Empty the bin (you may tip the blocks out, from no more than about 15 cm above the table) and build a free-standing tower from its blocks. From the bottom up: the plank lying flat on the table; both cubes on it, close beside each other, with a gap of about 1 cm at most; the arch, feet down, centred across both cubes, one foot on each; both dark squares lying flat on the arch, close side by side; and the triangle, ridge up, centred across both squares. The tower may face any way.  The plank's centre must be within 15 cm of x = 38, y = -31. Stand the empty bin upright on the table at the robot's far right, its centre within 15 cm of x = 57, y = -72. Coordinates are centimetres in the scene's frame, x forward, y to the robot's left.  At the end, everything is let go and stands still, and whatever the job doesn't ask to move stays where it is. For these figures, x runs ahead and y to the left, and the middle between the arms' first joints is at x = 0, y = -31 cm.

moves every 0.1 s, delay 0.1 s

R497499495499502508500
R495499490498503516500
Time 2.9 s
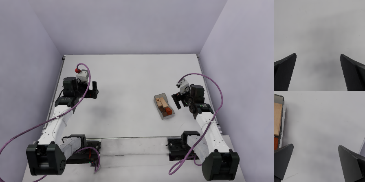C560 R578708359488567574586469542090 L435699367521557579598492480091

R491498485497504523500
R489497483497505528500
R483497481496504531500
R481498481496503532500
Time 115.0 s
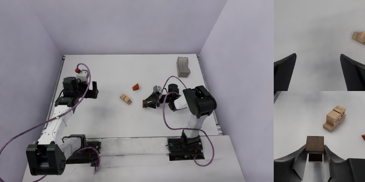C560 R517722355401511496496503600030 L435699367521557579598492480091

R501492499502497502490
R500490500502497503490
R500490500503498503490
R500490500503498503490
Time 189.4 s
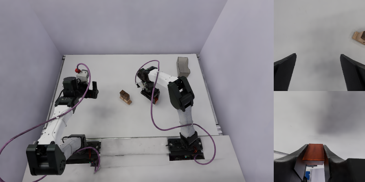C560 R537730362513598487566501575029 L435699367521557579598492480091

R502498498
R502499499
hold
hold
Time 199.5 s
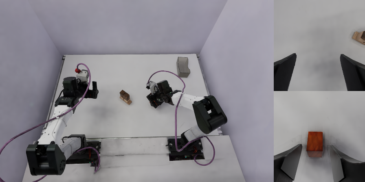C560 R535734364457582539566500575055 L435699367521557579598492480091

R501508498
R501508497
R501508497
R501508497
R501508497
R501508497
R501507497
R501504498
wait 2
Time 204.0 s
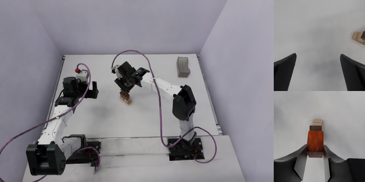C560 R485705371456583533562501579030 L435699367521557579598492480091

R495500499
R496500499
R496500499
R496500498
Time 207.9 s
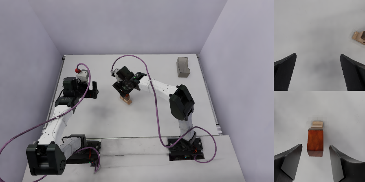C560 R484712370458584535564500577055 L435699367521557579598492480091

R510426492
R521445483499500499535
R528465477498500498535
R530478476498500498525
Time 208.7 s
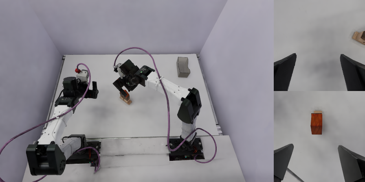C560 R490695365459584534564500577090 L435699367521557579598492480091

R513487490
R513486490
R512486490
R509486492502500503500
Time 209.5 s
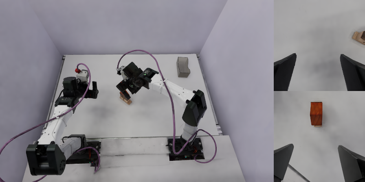C560 R495695361460585533564500577090 L435699367521557579598492480091

R501486499502500503500
R501486499502500503500
R501486499502500503500
R501487499502500503500
R501489499
R500493500
R500498500
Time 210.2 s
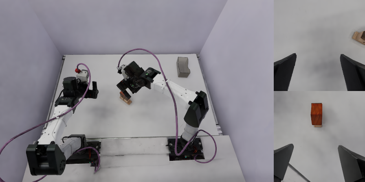C560 R495692361458584535564500577090 L435699367521557579598492480091

hold
hold
hold
hold
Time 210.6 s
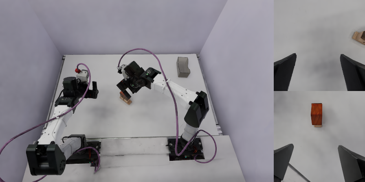C560 R495692361458584535564500577090 L435699367521557579598492480091

hold
hold
hold
hold
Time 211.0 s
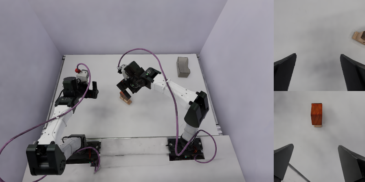C560 R495692361458584535564500577090 L435699367521557579598492480091

hold
hold
hold
hold
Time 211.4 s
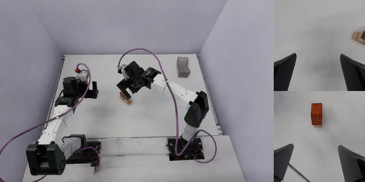C560 R495692361458584535564500577090 L435699367521557579598492480091

done
